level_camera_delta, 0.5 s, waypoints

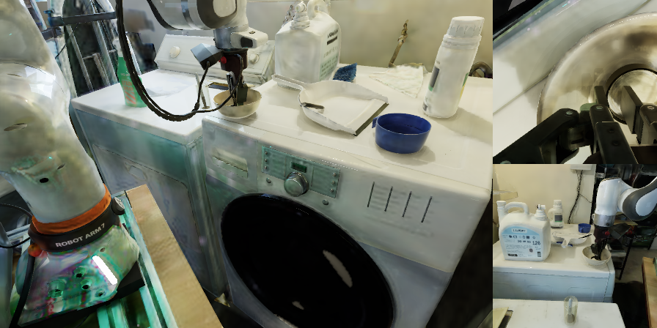R -46 323 770, 0 100 0, -28 0 96, 19. Camera 347, -4 56 83, 100 7 0

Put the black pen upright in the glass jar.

R516404489504488491501
